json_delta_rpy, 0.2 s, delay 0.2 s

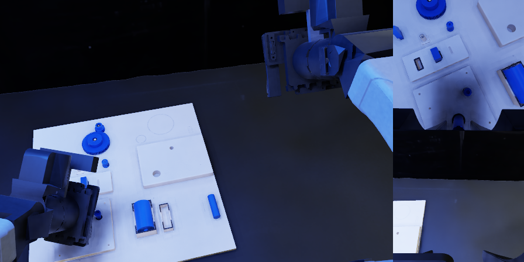R 337 -247 228, 74 2 -68, 2 -100 0, 74. L 212 165 45, 47 -19 -86, -37 -93 1, 34. Camera -122 5 725, 61 -11 -78, -18 -98 0

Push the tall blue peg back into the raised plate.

{"left": {"position": {"x": 0.3, "y": 0.8, "z": -0.1}}}
